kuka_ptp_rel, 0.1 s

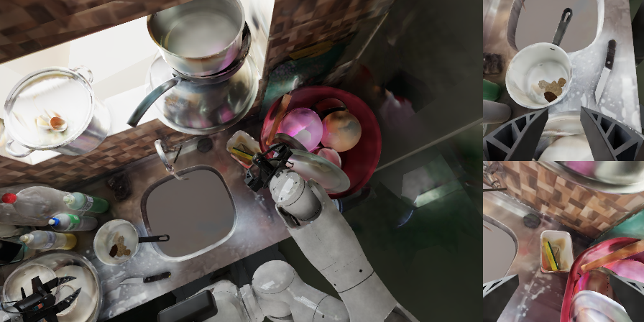R joints -58 62 74 -128 117 41 17, 344 -316 359, 62 2 -78, 37 -89 27, 90. L joints 71 55 -40 -114 -64 -34 -60, 235 374 221, 18 -50 -85, -98 -8 -16, 42. Camera 170 -169 1159, 24 -11 -96, -39 -92 0

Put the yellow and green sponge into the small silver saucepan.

R: PTP_REL {A1 -5.51, A2 -0.53, A3 1.77, A4 -0.14, A5 -0.54, A6 -1.91, A7 -2.80}
R: GRIP(89.4)
L: GRIP(43.5)
